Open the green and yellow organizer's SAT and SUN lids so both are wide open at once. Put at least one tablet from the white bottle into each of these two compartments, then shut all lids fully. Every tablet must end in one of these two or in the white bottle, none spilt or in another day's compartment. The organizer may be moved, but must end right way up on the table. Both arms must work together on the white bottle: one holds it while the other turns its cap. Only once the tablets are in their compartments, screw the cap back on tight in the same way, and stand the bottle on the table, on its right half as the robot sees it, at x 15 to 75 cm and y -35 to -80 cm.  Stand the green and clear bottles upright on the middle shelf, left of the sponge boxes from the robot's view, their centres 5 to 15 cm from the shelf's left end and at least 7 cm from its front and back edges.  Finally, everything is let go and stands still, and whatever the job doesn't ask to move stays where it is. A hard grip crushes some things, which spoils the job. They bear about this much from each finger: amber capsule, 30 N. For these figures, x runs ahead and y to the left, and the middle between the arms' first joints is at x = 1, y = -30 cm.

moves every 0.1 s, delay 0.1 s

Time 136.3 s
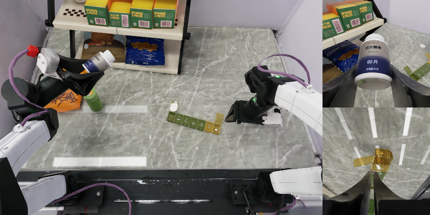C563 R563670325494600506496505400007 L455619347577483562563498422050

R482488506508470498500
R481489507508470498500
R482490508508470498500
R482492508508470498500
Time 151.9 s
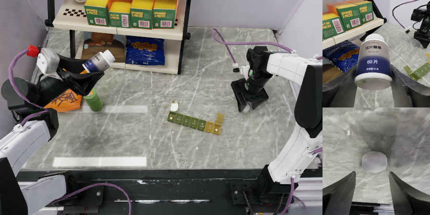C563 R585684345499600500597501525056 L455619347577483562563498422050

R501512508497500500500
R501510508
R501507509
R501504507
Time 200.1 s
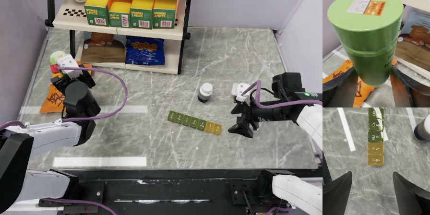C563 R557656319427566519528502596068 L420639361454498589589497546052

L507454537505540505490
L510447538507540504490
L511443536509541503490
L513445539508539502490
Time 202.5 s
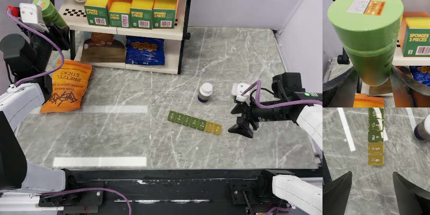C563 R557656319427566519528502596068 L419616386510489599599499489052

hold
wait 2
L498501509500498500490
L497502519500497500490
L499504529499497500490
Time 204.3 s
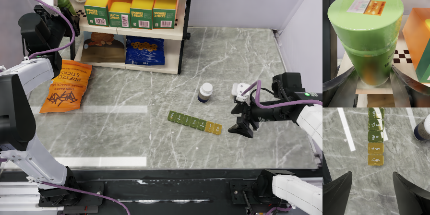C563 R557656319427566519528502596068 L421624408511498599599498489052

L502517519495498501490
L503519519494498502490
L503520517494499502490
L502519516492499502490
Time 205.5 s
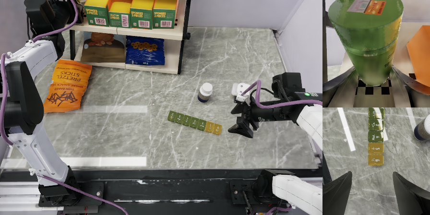C563 R557656319427566519528502596068 L423623420512503599599497488052

L501508502
L501507502
L501506502
L501504501
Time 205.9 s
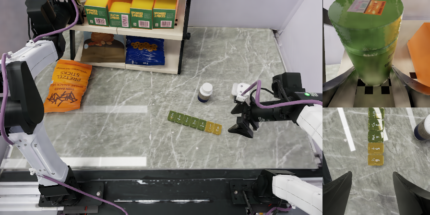C563 R557656319427566519528502596068 L423625420512505599599498488052

hold
hold
hold
hold
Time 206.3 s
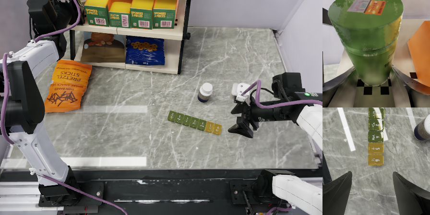C563 R557656319427566519528502596068 L423625421511505599599499489052

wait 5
L500501500500500500516
L500502500500500500516
L500501500500500500515
hold
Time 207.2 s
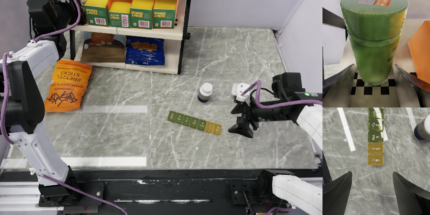C563 R557656319427566519528502596068 L423625421511505599599499489067

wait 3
L499500490
L498499481501500500500
L496498469
L495494458
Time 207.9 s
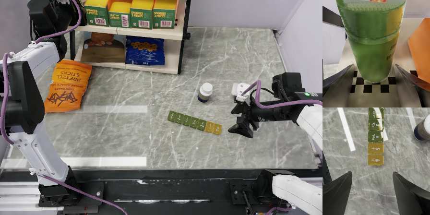C563 R557656319427566519528502596068 L424626417511503599599499489067

L493493451
L493492448
L491493461
L491492461
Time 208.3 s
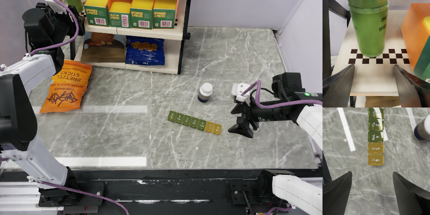C563 R557656319427566519528502596068 L422625404510505599600499490067

L493491459
L494493456
L494490455
L495491460
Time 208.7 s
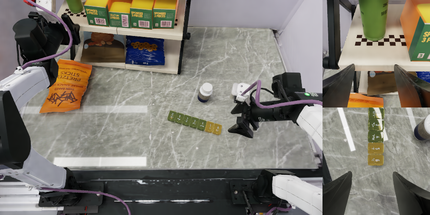C563 R557656319427566519528502596068 L421623393509504599600499491067

L496496463
L497498468
L498499473
L498501477
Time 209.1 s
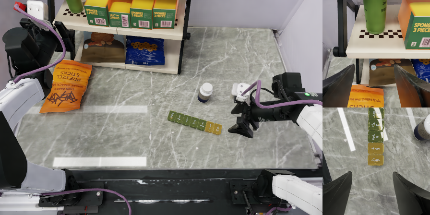C563 R557656319427566519528502596068 L420621386510502600600500490067

L498503480
L498505481
L498505481
L499505481
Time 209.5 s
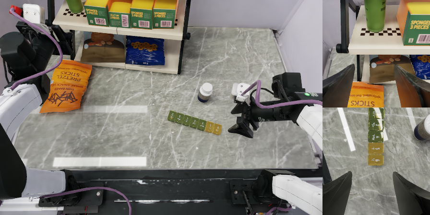C563 R557656319427566519528502596068 L419620382510501600600500490067

L498505482
L499505484
L499506487
L499507490
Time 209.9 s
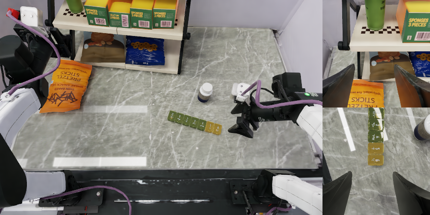C563 R557656319427566519528502596068 L419620380510501599599500490067

L499508491
L499508491
L500506492
L501503495
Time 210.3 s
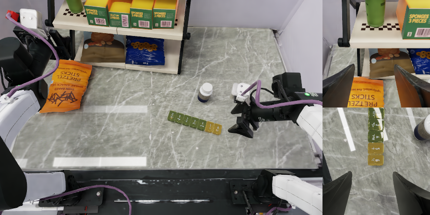C563 R557656319427566519528502596068 L418621378510503599599499490067

L501501498
hold
hold
hold
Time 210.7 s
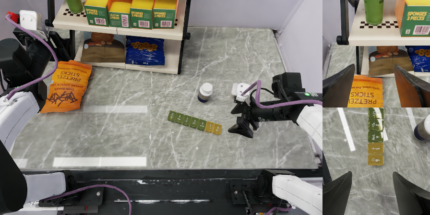C563 R557656319427566519528502596068 L419621377511504599599499489067

hold
hold
hold
hold
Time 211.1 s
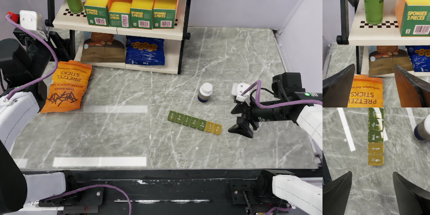C563 R557656319427566519528502596068 L419621377511504599599499489067

hold
hold
hold
hold
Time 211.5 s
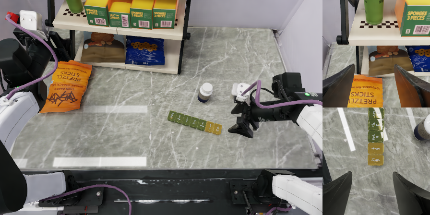C563 R557656319427566519528502596068 L419621377511504599599499489067

hold
hold
hold
hold
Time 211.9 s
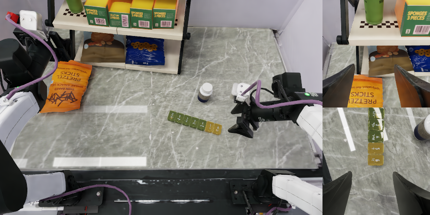C563 R557656319427566519528502596068 L419621377511504599599499489067

done
